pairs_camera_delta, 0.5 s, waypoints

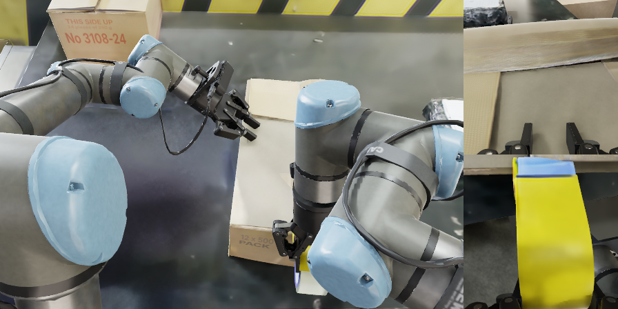R 143 188 621, 10 81 57, 98 0 -17, 56. L 50 -58 886, 78 51 36, -24 77 -59, 36. Camera 855, 3 -59 -80

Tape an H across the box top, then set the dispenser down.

R: position x=-5 y=+9 z=-16 rotation rx=-1.1 ry=+1.7 rz=+3.1 grip=-40 | L: position x=+0 y=+0 z=+0 rotation rx=+0.0 ry=+0.0 rz=+0.1 grip=+1
